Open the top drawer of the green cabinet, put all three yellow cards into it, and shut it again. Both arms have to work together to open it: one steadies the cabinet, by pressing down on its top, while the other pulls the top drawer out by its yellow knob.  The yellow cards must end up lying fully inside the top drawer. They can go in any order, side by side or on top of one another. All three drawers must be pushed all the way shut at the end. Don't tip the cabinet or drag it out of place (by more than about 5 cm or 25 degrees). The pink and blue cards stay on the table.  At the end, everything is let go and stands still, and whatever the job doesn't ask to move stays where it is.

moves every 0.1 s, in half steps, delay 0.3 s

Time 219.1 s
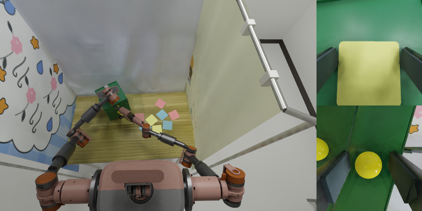C564 R423797387423526559469405502042e551773301 L409788411481588544592500540074e373755322

R500500500502500499494
R500500500500500500494
R499500498500500500494
R499500498500500500494
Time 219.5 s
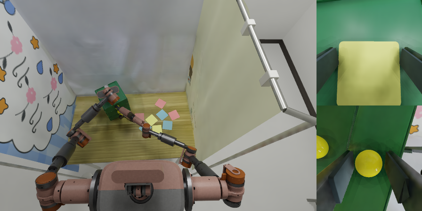C564 R423797387424526559468405501033e551774300 L409788411481588544592500540074e373755322

R500500500500500500494
R500500500500500500495
R500500500500500500495
R504500494503502501507
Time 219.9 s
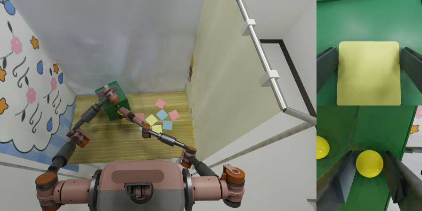C564 R423798387424526559468405502030e551774300 L409788411481588544592500540074e373755322

R508500487503502503500
R515500476504504505500
R519500470504506507500
R525500462505506509500
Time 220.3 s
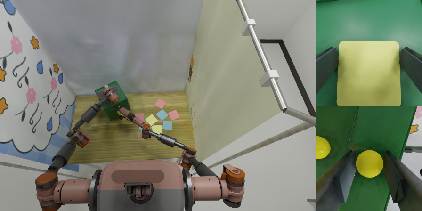C564 R424798386424525560469405501030e551777296 L409788411481588544592500540074e373755322

R527500457504508507500
R529502456503508508500
R531502454503508508500
R531500455504508505500
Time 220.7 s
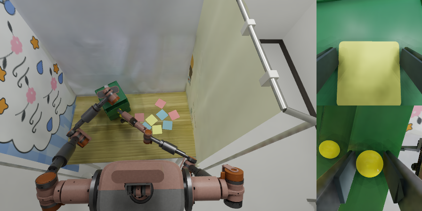C564 R429798378426519564474404498030e552784283 L409788411481588544592500540074e373755322

R529500456503508503500
R526502464501508504500
R521502469501506504500
R517500475501504504500
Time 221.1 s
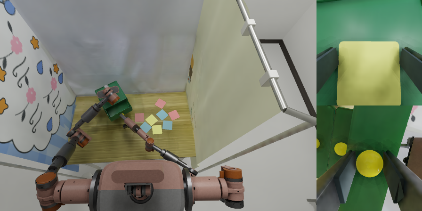C564 R435798369429514569477403496030e553789267 L409788411481588544592500540074e373755322

R514500480501504502500
R507502489
hold
hold
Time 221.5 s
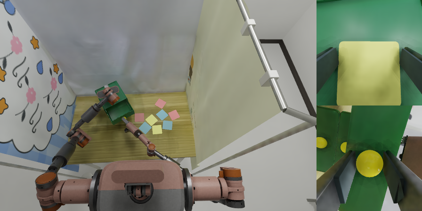C564 R438798363431512571479402496030e554791258 L409788411481588544592500540074e373755322

hold
R501498502501500502517 L507478489
R500498500501500502517 L513454476499498498500
R511498490498502501505 L536470445499496498500
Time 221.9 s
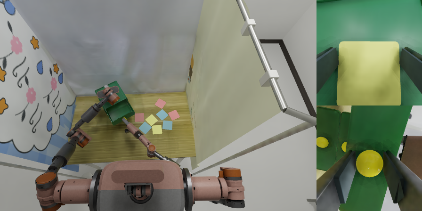C564 R439798363431512572479402496030e554791256 L409788411481588544592500540074e373755322

R520498478 L557494421500496500500
R534496465493502504500 L571506410500496500500
R548498454491502505500 L571506410502494499500
R566498439488502508500 L557518425500488500500
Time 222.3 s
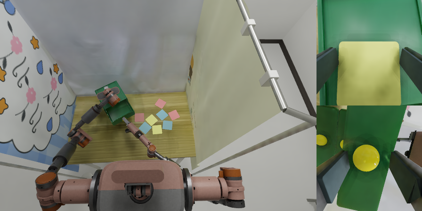C564 R440796362432511573480402496047e555792255 L412783403480588542590500543074e375756322

R580498430488502508500 L541532441500482500500
R585500426488502508500 L521554469500490500500
R585500428487504506500 L507572489500498500500
R588502430486504507500e584490431 L499562498
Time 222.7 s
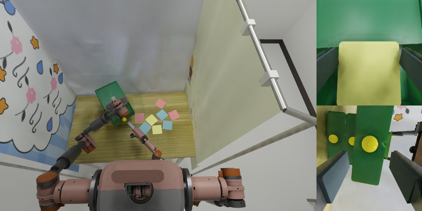C564 R452796352433514573484401503047e567794247 L425786386477588541586499550074e384763317

R588502430486504509500 L497546499
R588502431488504508500 L500530500
R591504433487504506500 L500522500
R592504435487504506500 L500510500
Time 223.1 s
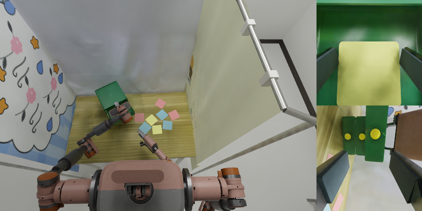C564 R472796335433518572490402515047e586792230 L428799383476589540585499553074e385769312

R591504433487504506500e551444389
R591504433487504506500e539432381 L500500500501498502514
R592504435486506509500 L500500500
R594506436487506506500 L502466499500502500500
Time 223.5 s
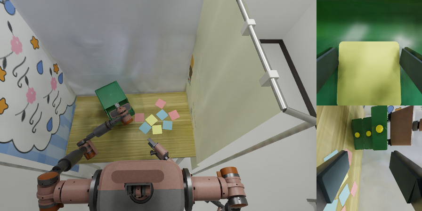C564 R489797320433521572494403524047e600783211 L428802383476589540585499553074e385770311

R594506434487504506500 L503434497
R594506434486504507500 L520412485502514499500
R594508434485504505500 L535400473500526500500
R594508436487504505500 L555426458499536498500
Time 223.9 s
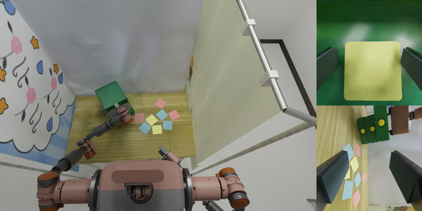C564 R508797306434524571502405533047e606767188 L427797382475588540585501553077e385769312

R594506436487504505500 L570454446499546498500
R557506461491502503500e517438471 L573486443499552498500
R516504486e513482495 L570508446499550498500
L573522449498550501500e509526476
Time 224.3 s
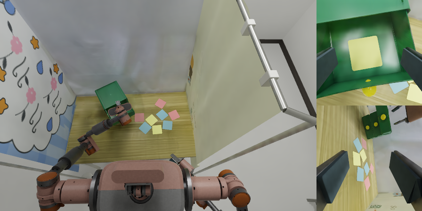C564 R527798293435527571507409541047e609749174 L437781374486589544596500529077e387765315

L569530455498550501500e509530471
L569538459497548499500
L569542466498550501500
L566550477498550501500
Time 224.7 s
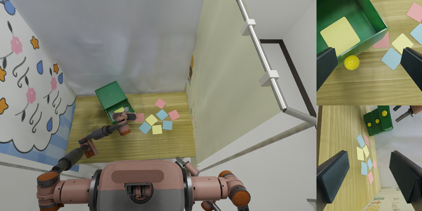C564 R531798292436528571507410543047e611743171 L452785364504589545599501489077e387768313

L562554485498548501500e507528470
L561560492498548501500e515532465
L564566495496546499500
L563570499496548501500
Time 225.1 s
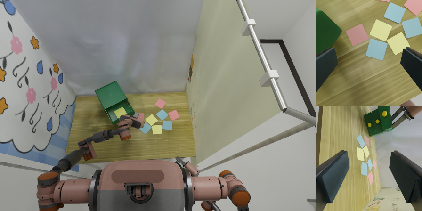C564 R530798292435528571507410543047e611743171 L467794358521590539587501451077e386771310

L563572504499548503500e520508491
L561574506499548503500e536510488
L565576505496546501500
L564578508496546501500
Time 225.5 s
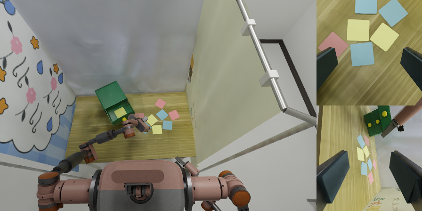C564 R530798292435528571507410543047e611743171 L481808358533590528562502421077e388774307

L562582508497548503500
L553574505497538503500e559490501
L544566504499530503500e563496491
L532554500498518501500
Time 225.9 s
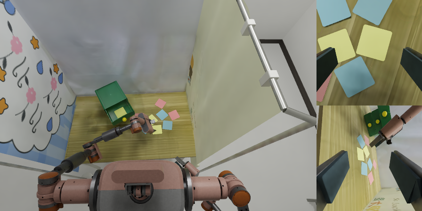C564 R530798292435528571507410543047e611743171 L495825359540591512528501404077e395773307

L515542501498508501500
L506522500
L502508499
hold
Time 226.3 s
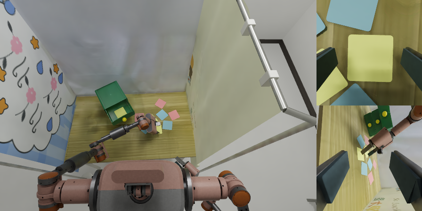C564 R530798292435528571507410543047e611743171 L501836360541591506511501401077e404771308

hold
hold
hold
hold
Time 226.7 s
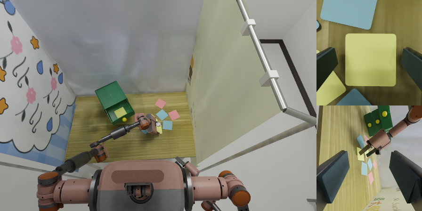C564 R530798292435528571507410543047e611743171 L502837359540591505511501401077e405771308

hold
L500502500496500501500
L501504502494500500500
L501504502
L501504502496500499500
L501504502494502500500
L499504503493500498500
L501504502493500498500
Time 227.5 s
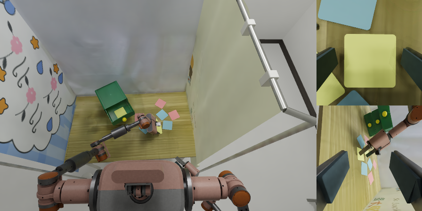C564 R530798292435528571507410543047e611743171 L502838359540592502511498401077e406770309

hold
L501502502
L500504500
L500504500
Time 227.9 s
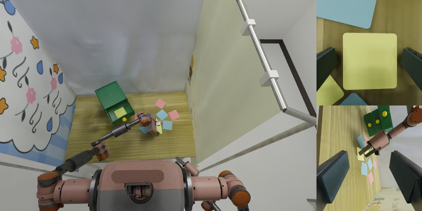C564 R530798292435528571507410543047e611743171 L502839360541591499510494401077e407769309

L500504500
L500504500
L500504500
L500504500
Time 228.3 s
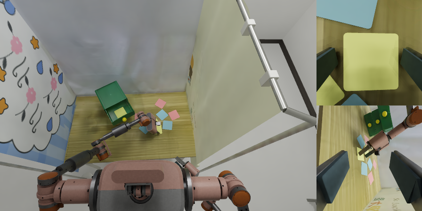C564 R530798292435528571507410543047e611743171 L502840360541591498510494401077e407768310

L502506499
L500506500
hold
L499504498
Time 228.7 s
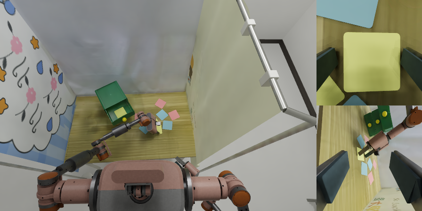C564 R530798292435528571507410543047e611743171 L502840360541591499510494401077e407768309

L500506500
L500506500
L500500500
L500500500
L499502498
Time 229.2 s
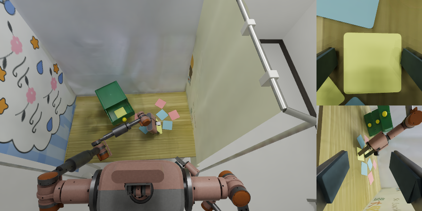C564 R530798292435528571507410543047e611743171 L502841361541591498511493401077e408768309

L497498499
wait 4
L501500497
L502500495
L501500496
L501502496
L501504496
L501504496
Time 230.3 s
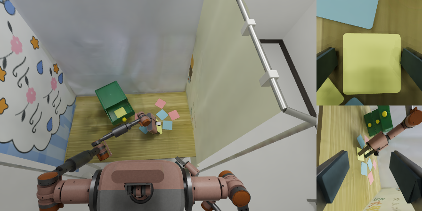C564 R530798292435528571507410543047e611743171 L502841360541591498510494401077e408768309

L501502496
L500502494
L501502496
L501502496503500501500
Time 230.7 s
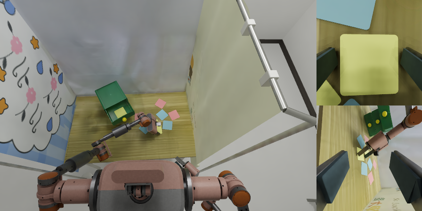C564 R530798292435528571507410543047e611743171 L503841359542591499510494401077e407769309

L499502496
L499504496504500501500
L501504497e500514483
L501504496504500501500e502514482
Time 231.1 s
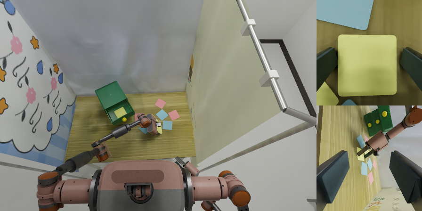C564 R530798292435528571507410543047e611743171 L503841358541591500510495401077e407770308

L501504496504498501500
L501504497
hold
hold
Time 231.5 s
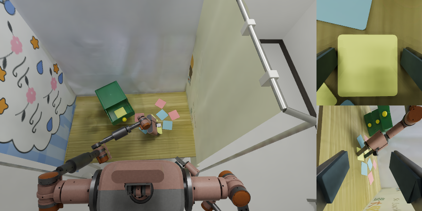C564 R530798292435528571507410543047e611743171 L503841358541591503511499401077e407772306

hold
hold
hold
L500500500
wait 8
L500502500503500501500
hold
hold
L500500500500500500495
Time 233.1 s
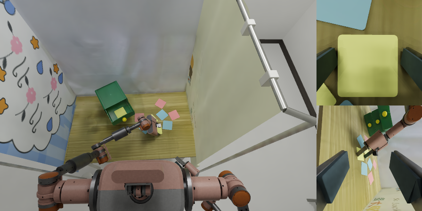C564 R530798292435528571507410543047e611743171 L503841358541591504511500401077e407772305

L500500500500500500495
L500500500500500500495
L500500500500500500495
L500500500500500500495
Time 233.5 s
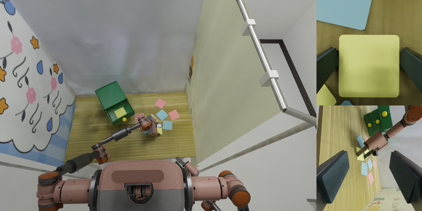C564 R530798292435528571507410543047e611743171 L503841358541591504511500401074e407772305

L500500500500500500495
L500500500500500500495
L500472500500500500508
L500446500
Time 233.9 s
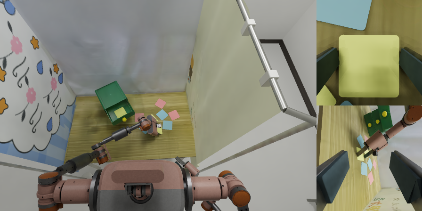C564 R530798292435528571507410543047e611743171 L503841358541591504511500401073e407772305

L502464499
L501488504
hold
hold
L494470502502492499500
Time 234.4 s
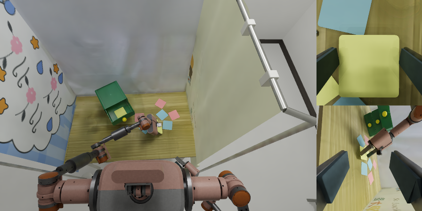C564 R530798292435528571507410543047e611743171 L503835357541591504511500401073e406772306

L489438504504486501500
L478412510504474501500
L469398515502460499500
L460394520502456499500
L455396522500452500500
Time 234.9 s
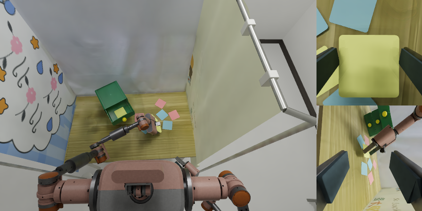C564 R530798292435528571507410543047e611743171 L500825358539592509524500403073e404772306

L451402523500450500500
L446408527503452501500
L439414532503452501500e489476529
L434420535502450499500e481468538
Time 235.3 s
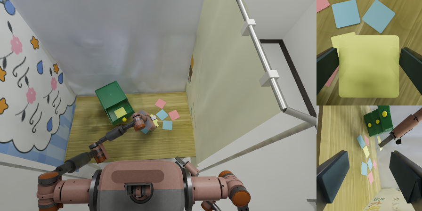C564 R530798292435528571507410543047e611743171 L491807362533592521554500416073e403772307

L423428541503452501500
L415436542501452502500
L408448547500450500500
L404456548500450500500e459468535
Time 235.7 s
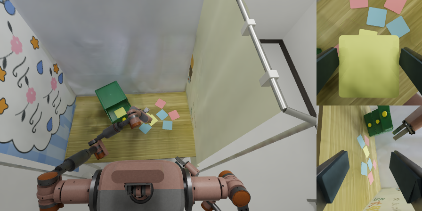C564 R530798292435528571507410543047e611743171 L476788369521592533584500446073e402767312

L404468541500450500500e449468537
L404476540503452501500
L414486527503450501500
L423494516501448502500e476490510
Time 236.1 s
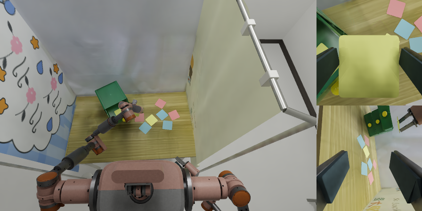C564 R530798292435528571507410543047e611743171 L455778379507592538598500482073e397763317

L432506506501450502500e473494507
L437514501503452501500
L447546493503454501500
L456576488503456501500
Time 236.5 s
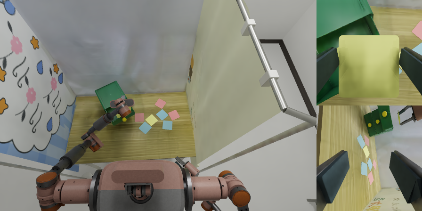C564 R530798292435528571507410543047e611743171 L439777383492592539598500521073e393762318

L471586489501470502500e478532472
L484584491499484503500e471524478
L490564495499494503500
L497548497
